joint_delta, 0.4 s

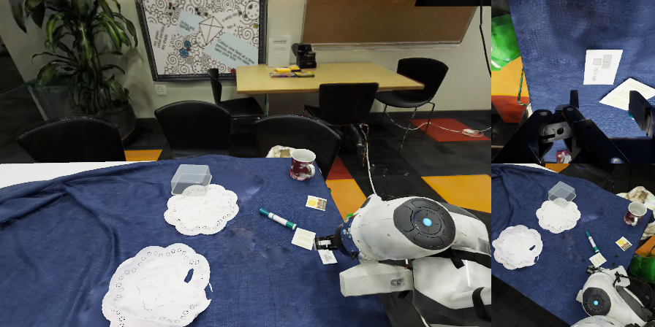R joints 49 52 -35 -149 19 195 72, 427 -100 52, 21 -48 -85, 91 40 0, 55. Camera 507 347 588, 27 -78 -57, -95 -32 -1

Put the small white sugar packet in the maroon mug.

R504530517515509509517501
